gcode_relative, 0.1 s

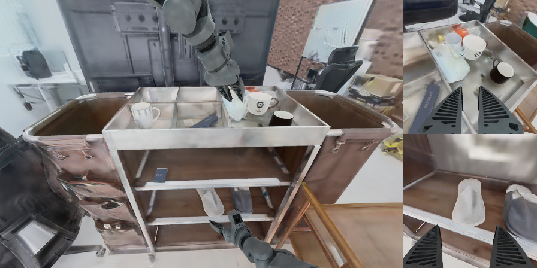R 500 -92 -92, 73 27 -62, 35 -94 0, 118. L 614 -113 519, 42 -48 -77, -52 -82 22, 36. Base. Camera 51 19 744, 83 -1 -56, -1 -100 0

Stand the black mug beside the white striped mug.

T1 G91 G1 X0.0 Y0.0 Z0.0 A0.0 B0.0 C0.0 S120.0
T2 G91 G1 X1.6 Y-2.7 Z-0.8 A0.3 B-0.3 C-0.2 S37.6
